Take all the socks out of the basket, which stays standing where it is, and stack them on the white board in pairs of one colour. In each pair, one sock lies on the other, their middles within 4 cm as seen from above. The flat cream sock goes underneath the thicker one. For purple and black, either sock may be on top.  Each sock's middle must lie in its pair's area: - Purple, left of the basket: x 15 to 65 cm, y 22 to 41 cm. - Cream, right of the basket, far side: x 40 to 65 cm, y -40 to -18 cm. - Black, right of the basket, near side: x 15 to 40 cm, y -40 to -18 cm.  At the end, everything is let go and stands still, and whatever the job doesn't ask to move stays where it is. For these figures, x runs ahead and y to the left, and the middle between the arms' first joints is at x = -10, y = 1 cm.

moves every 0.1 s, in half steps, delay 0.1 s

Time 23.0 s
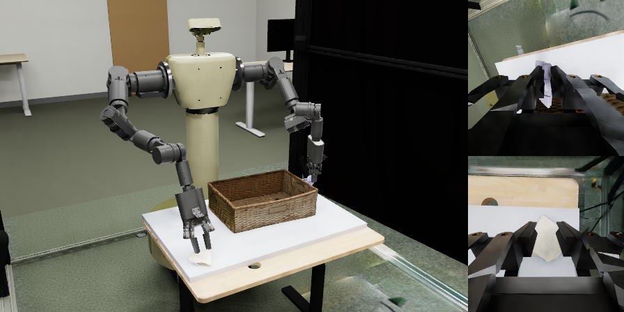C520 R475706578525590464414503448031e398621652 L593702708505598518529516406009e589638760

L544568422480502491492e496498495
L533542452488502493492e497498496
L514516482e497498496
L502504496
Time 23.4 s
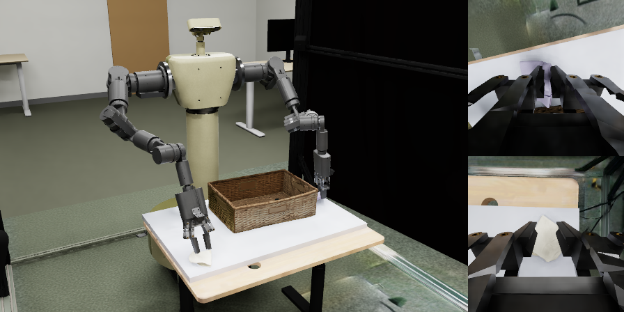C520 R475706578525590464414503448031e398621652 L600711697509599508528505404009e588637759

hold
hold
hold
hold
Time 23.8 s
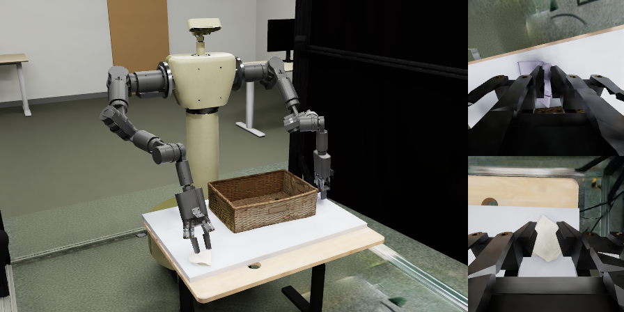C520 R475706578525590464414503448031e398621652 L600712697510599508528505404009e588637759

hold
L500500500500500500524
L500500500500500500524
L500500500500500500522
L500500500500500500507
hold
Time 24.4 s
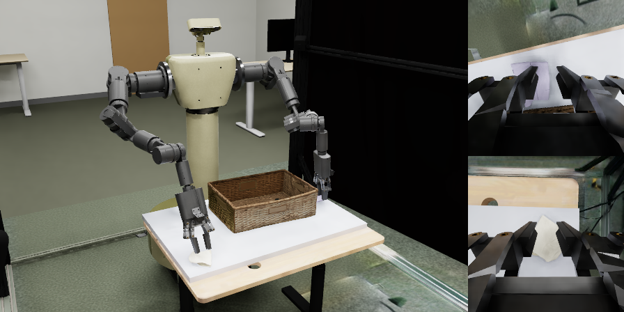C520 R475706578525590464414503448031e398621652 L600712697510599508528505404030e588637759

hold
hold
L500488500
L500476500
L499472502
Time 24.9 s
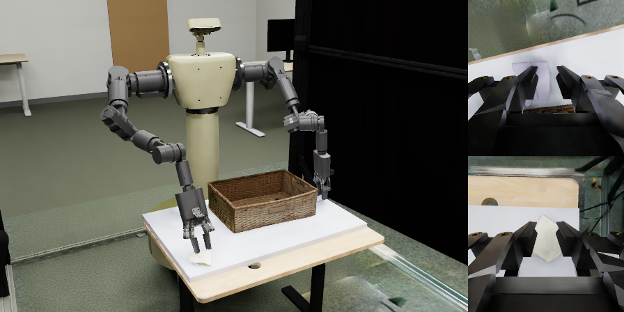C520 R475706578525590464414503448031e398621652 L599710697510599508528505404031e588637759

L498470499
L499470497
L499472497
L498476499
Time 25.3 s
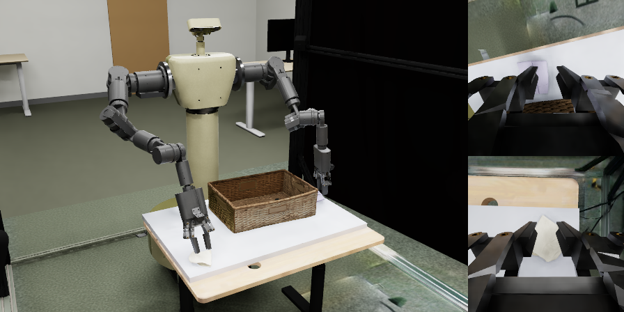C520 R475706578525590464414503448031e398621652 L599704697510599508528505404031e589635758

L500488500
hold
hold
hold
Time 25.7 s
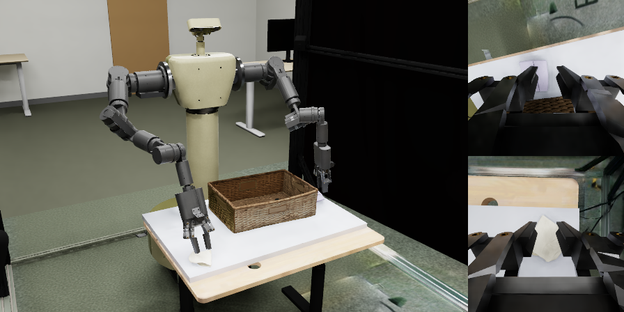C520 R475706578525590464414503448031e398621652 L599702697510599508528505404031e586633755

L470456471493500496500e484488480
L412362414476500490500e446464444
L367290388463500489500e418442420
L388318420468500492500e429446437
L449416468484500496500e467474473
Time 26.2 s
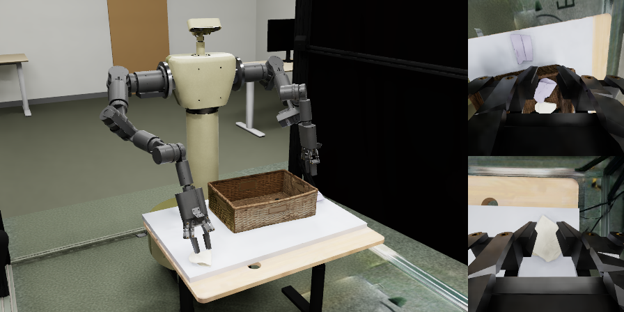C520 R475706578525590464414503448031e398621652 L581673681515598490529486405031e579628748

L491484495
hold
hold
hold
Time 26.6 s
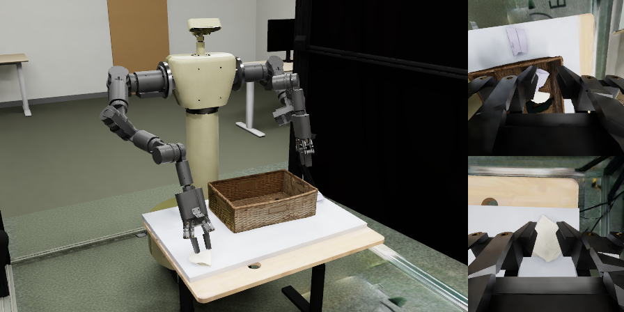C520 R475706578525590464414503448031e398621652 L577666678516598486529481406031e574626745

hold
L470546502508510502500e485518503
L400646517522532505500e448558513
L345712540529548509500e422586524
L365674546525540509500e432570525
L437578525512516504500e467530512
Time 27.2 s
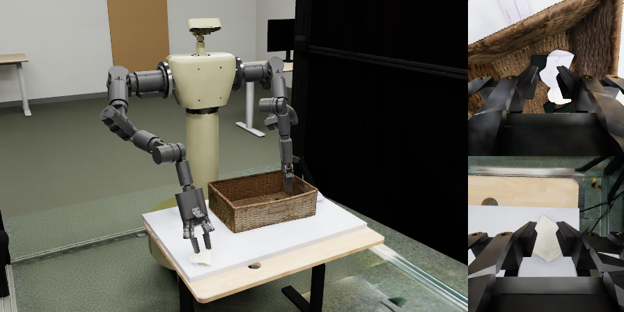C520 R475706578525590464414503448031e398621652 L553700685510599500503500400031e565636747

L486516506
hold
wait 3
L501512498
L503522499
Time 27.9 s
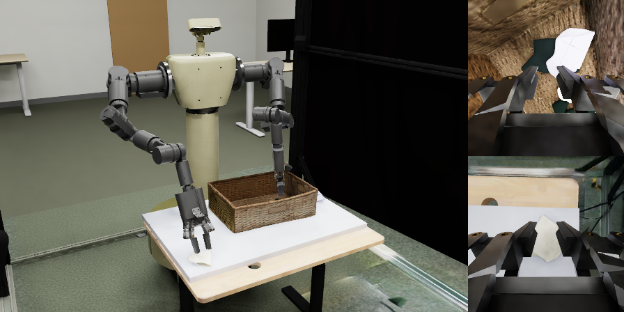C520 R475706578525590464414503448031e398621652 L551702685510600500502500400031e562639749

L502526501
L502524501e526496502
L502522501e531492501
L504520500
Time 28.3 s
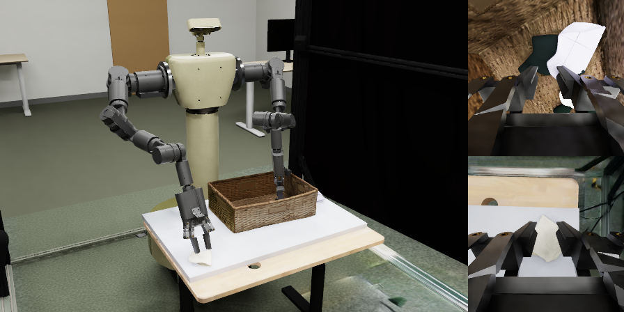C520 R475706578525590464414503448031e398621652 L551707685510600500502500400031e564639749

L502518501
L502516501
L502516501
L500508500
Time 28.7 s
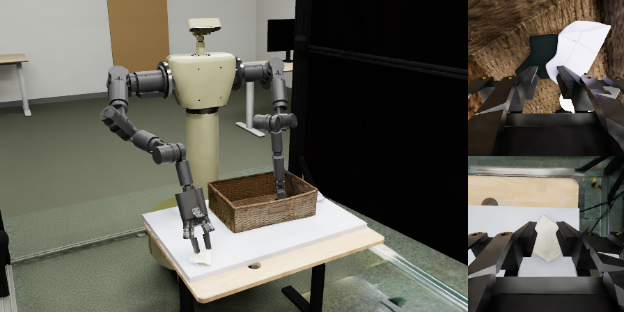C520 R475706578525590464414503448031e398621652 L552710685510600500502500400031e566639750

L500502500500498500469e512494499
L500502500500498500469e512494499
L500500500500500500479
hold
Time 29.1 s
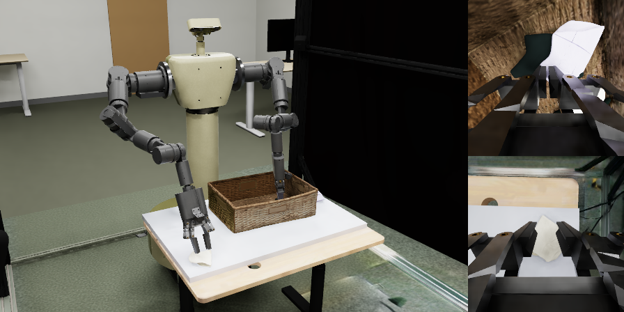C520 R475706578525590464414503448031e398621652 L552711684510600499503499400000e567639750

hold
hold
hold
L500488500
L500476500
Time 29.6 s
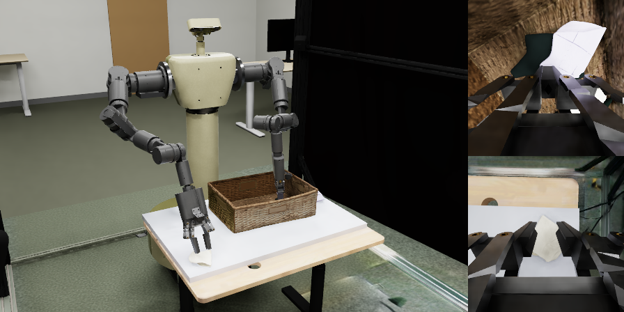C520 R475706578525590464414503448031e398621652 L552711685510600500503499400000e567638750

L500472500
L501470498
L501480498
L499492497
